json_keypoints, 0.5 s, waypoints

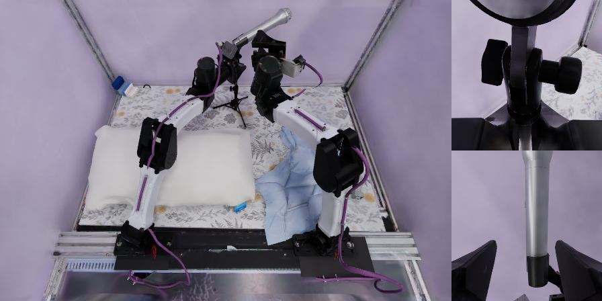R 566 -97 382, 95 -27 16, 12 -17 -98, 67. L 620 -39 243, 69 -72 6, -72 -69 0, 7. Camera -120 9 855, 51 2 -86, 1 -100 -2
{"right": {"points": [452.3, -64.6, 362.3, 561.0, -90.1, 424.0, 571.2, -104.6, 339.2]}, "left": {"points": [537.4, 47.1, 235.6, 610.7, -48.5, 243.3, 630.1, -29.8, 243.2]}}

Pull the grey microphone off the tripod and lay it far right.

{"right": {"points": [524.4, -79.7, 362.4, 635.4, -103.6, 418.9, 643.0, -117.6, 338.0]}, "left": {"points": [537.4, 47.1, 235.6, 613.2, -46.1, 243.3, 627.6, -32.2, 243.2]}}
